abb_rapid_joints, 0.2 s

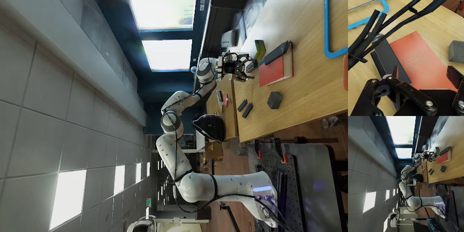R joints 21 60 -10 -74 -19 98 -29, 593 31 118, -40 -56 -72, -78 62 -6, 88. Camera 193 -828 516, 18 98 4, 0 4 -100
MoveAbsJ [21.1,60.1,-10.0,-73.6,-19.1,97.9,-29.4], vmax, fine, tool0;
g_MoveTo 87.9;

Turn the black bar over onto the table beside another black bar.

MoveAbsJ [25.0,65.5,-12.0,-67.2,-27.5,94.5,-36.4], vmax, fine, tool0;
g_MoveTo 87.7;
